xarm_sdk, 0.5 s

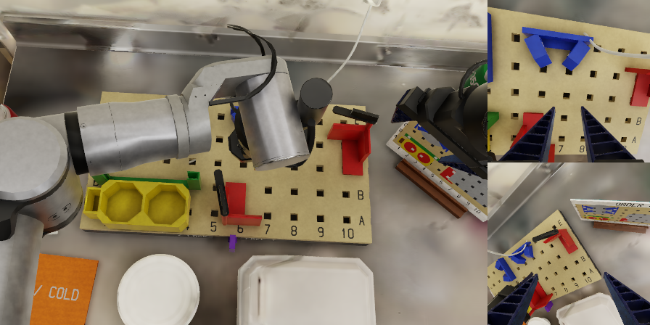R 426 -253 240, 33 11 -94, -51 -82 -28, 92. L 444 -44 105, 25 -8 -96, 14 -98 12, 38. Camera 149 13 857, 34 -2 -94, 5 -100 3
right.set_servo_cartesian([425.7, -253.4, 240.4, -163.7, -12.1, -35.4])
right.set_gripper_position(759)
left.set_servo_cartesian([443.9, -44.0, 104.8, 173.2, -13.7, 9.4])
left.set_gripper_position(311)

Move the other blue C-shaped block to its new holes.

right.set_servo_cartesian([425.7, -253.3, 240.4, -163.6, -12.1, -35.4])
right.set_gripper_position(760)
left.set_servo_cartesian([492.0, -43.7, 93.4, 178.3, -23.1, -24.3])
left.set_gripper_position(310)
